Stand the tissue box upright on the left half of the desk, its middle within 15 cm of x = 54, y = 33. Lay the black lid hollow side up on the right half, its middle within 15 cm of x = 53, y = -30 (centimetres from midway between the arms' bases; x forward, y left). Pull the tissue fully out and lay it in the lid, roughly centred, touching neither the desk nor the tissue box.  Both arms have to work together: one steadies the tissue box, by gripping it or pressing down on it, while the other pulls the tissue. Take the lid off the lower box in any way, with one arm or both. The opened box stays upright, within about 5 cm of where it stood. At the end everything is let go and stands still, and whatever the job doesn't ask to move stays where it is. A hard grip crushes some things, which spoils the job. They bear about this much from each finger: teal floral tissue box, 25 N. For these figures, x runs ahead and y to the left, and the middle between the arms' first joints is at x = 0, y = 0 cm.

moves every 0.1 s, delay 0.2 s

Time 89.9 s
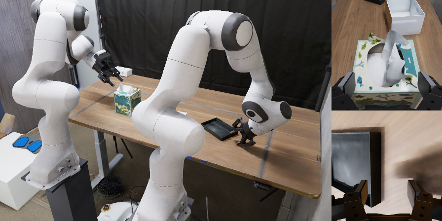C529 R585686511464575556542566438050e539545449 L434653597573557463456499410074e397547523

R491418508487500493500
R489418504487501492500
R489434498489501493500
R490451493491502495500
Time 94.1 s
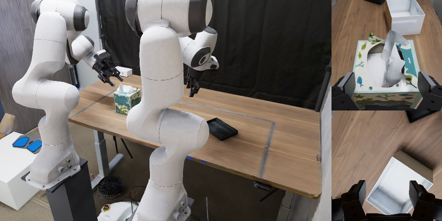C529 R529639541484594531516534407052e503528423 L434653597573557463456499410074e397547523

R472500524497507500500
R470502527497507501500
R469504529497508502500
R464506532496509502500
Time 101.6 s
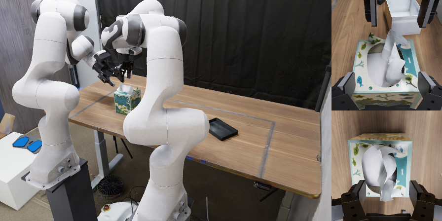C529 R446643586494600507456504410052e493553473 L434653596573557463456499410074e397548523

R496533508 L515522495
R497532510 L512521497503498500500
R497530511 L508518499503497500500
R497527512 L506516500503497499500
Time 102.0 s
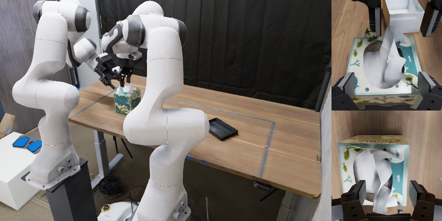C529 R445649585493600506457503410052e493553474 L436657595572557461454497411074e398549524

R498520512502501500460 L506512501503497499500
R499513511502501500460 L506509501502497500500
R499508511503501500460 L506507501502497500500
R499505511503501500461 L506507501502497500500
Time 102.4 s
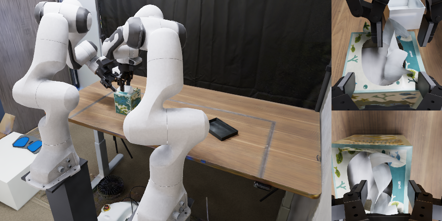C529 R445655585493600506457502410044e493556476 L436660595572557461454498411074e399550525

R499505510502501500471 L506507501502497500500
R496506507501501500481 L506507501502497500500
R495507503500500500490 L506506501502497500500
R495507503500500500491 L505506501502497500500
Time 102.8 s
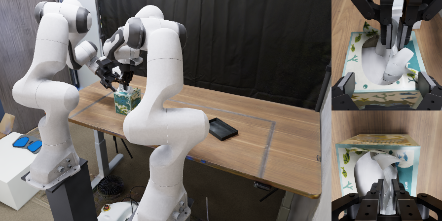C529 R446655587493599508457504410010e493556477 L436660595572557461454498411074e399550525

R495507503500500500491 L505506501502497501500
R495507503500500500491 L505506501502497501500
R495507503 L505506501501497501500
R495507503 L505506501501497501500
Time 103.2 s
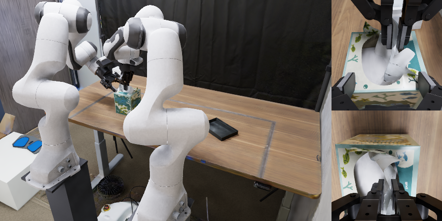C529 R446655587493599508456504410009e493556477 L436661595573557462454499411074e399550525

R495507503 L505506501501497501500
R495506503 L505506501501497501500
R495497504 L505506501501497501500
R496488506 L505506501501497501500
R497478507 L505506501501497501500
R498470507 L505506501501497501500
R499458506 L505506501501497501500
R501449504499500500493 L504506501
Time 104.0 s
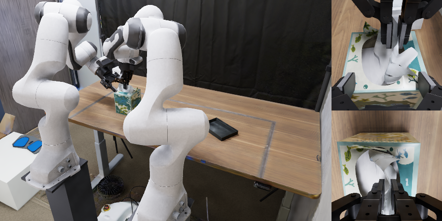C529 R445653588493599509456505410007e492556476 L437661595573557462455499411074e399550525

R500455501499500500494 L504506500
R501450499499500500495 L503506500
R502450497 L503506500
R503454497 L503506500
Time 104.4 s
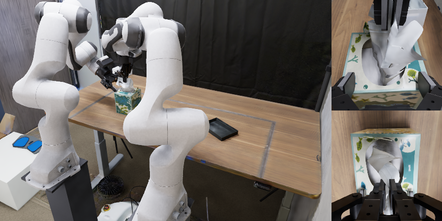C529 R445644591494599510456506410005e492555476 L437661595573557463455499411074e399550525

R503455497 L503506499
R503459496 L503506499
R503463496 L503506499
R502467496498499502495 L503506499
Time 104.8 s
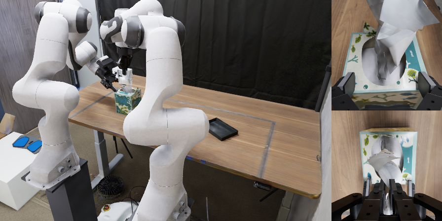C529 R445633591495599510456507411005e492553474 L437661595573557463455499411074e399550525

R502471495498499502495 L503506499
R502478495498499502495 L503506499
R502480494498498501495 L503506499
R502481494497498501495 L503506499
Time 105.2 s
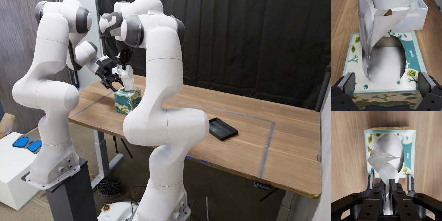C529 R445627592494599510455507411005e491553473 L437661595573557463455499411074e399550525

R502480494497498501495 L503506499
R503479495498498501495 L502506499
R503479496 L502506499
R503482495 L503506499
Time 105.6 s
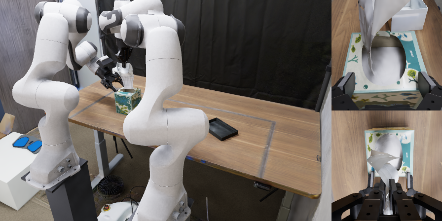C529 R445624592495599510455506411005e491553473 L437661595573557463455499411074e399550525

R503485494498498502495 L502506499
R502488494498498502495 L503506499
R502489494498498502495 L502506499
R503489494498498501495 L502506499
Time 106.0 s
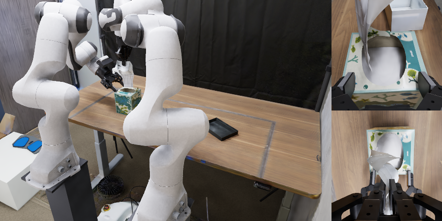C529 R445622592494599510455506411005e491553473 L437661595573557463455499411074e399550525

R503489494498498501495 L503506499
R503490495 L502506499
R503492496 L502506499
R503496497 L502506499
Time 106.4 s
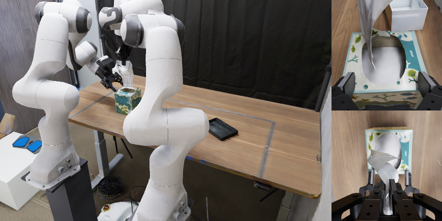C529 R445620591494599509456505410005e491552473 L437661595573557463455499411074e399550525

R502500499 L502506499
R501502499 L502506499
R500503499 L502506499
R499503499 L502506499
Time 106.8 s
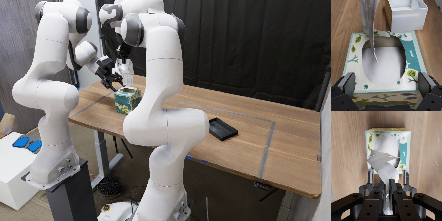C529 R446618591493599508457505410005e492552472 L437661595573557463455499411074e399550525

R499503499 L502506499
R499503500 L502506499
L502506499
L502506499
L502506499
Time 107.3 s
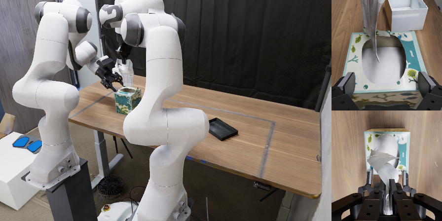C529 R446619590493599508457504410005e492552472 L437661595573557463455499411074e399550525

L502506499
L502506499
R511501497501498500495 L498495501
R523503492501496500495 L494484503501499501500
R536504487501494500495 L487472506
R544503483501493500495 L481461509
R546502479502492499495 L476453510
